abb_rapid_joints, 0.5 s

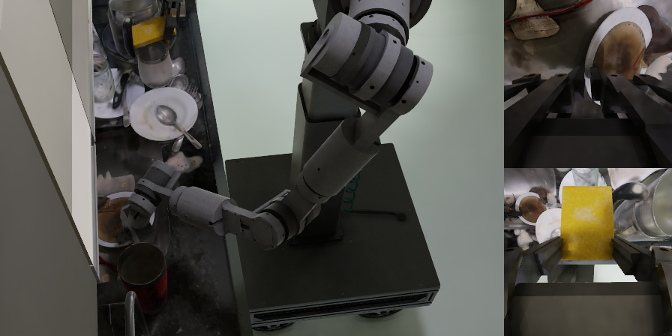R joints 133 -89 -108 -114 18 135 47, 436 -194 370, 26 2 -97, 4 -100 -1, 64. L joints 62 90 -58 -52 -31 50 -63, 569 217 42, 17 -33 -93, 42 -83 37, 8. Torso joints 167. Base. Camera 377 1046 1429, -8 -59 -81, -99 13 0
T_ROB_R: MoveAbsJ [132.8,-89.1,-107.9,-113.6,18.1,135.2,46.8], vmax, fine, tool0;
T_ROB_R: g_MoveTo 64.3;
T_ROB_L: MoveAbsJ [62.3,89.9,-58.1,-51.5,-31.5,50.3,-63.1], vmax, fine, tool0;
T_ROB_L: g_MoveTo 7.8;
Set_torso [166.9];
Set_base [0.0,0.0,0.0];

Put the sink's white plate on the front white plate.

T_ROB_R: g_MoveTo 60.4;
T_ROB_L: MoveAbsJ [64.8,88.2,-60.0,-57.3,-33.2,49.0,-61.8], vmax, fine, tool0;
T_ROB_L: g_MoveTo 0.0;
